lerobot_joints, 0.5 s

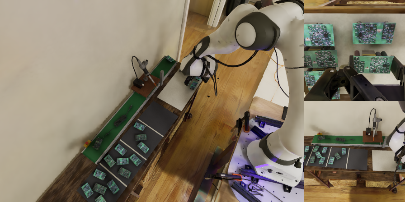R joints -32 50 3 -116 30 174 -57, 486 -315 39, 15 -1 -99, 5 100 0, 61. Camera 311 430 993, 27 -43 -86, -85 -53 0
{"j1.pos": -32.4, "j2.pos": 49.9, "j3.pos": 2.6, "j4.pos": -115.6, "j5.pos": 29.6, "j6.pos": 173.8, "j7.pos": -57.2, "grip.pos": 69}

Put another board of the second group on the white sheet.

{"j1.pos": -35.5, "j2.pos": 51.6, "j3.pos": 5.1, "j4.pos": -115.3, "j5.pos": 29.3, "j6.pos": 175.9, "j7.pos": -59.7, "grip.pos": 23}
